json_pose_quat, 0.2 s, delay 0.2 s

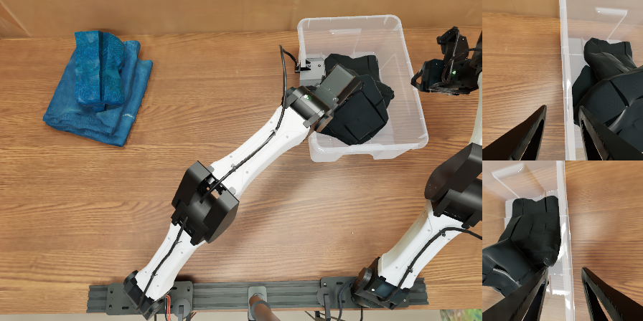R 473 -412 167, 40 17 -90, -4 -98 -20, 42. L 444 -133 148, 61 -10 -79, -3 -99 10, 42. Camera 30 35 898, 33 -1 -94, -3 -100 0
{"right": {"position": [0.473, -0.412, 0.167], "rotation": [0.093, -0.975, 0.041, -0.199], "gripper": 0.042}, "left": {"position": [0.444, -0.133, 0.148], "rotation": [0.052, 0.945, 0.004, 0.322], "gripper": 0.042}}

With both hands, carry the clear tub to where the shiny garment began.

{"right": {"position": [0.474, -0.415, 0.192], "rotation": [0.085, -0.970, 0.032, -0.226]}, "left": {"position": [0.443, -0.136, 0.182], "rotation": [0.076, 0.934, 0.020, 0.348]}}
